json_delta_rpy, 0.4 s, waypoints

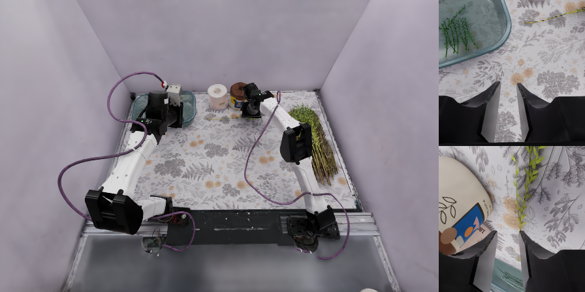R 551 -6 54, 48 7 -87, -87 -6 -48, 29. L 348 271 230, 81 -10 -58, -13 -99 0, 22. Camera -145 41 850, 51 7 -86, 9 -100 -3

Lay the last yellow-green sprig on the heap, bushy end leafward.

{"right": {"position": {"x": -0.5, "y": -0.2, "z": -13.4}, "rotation": {"roll": -1.2, "pitch": 0.2, "yaw": -1.3}}, "left": {"position": {"x": 0.0, "y": 0.1, "z": 0.1}, "rotation": {"roll": 0.0, "pitch": 0.1, "yaw": 0.1}, "grip": 0.25}}
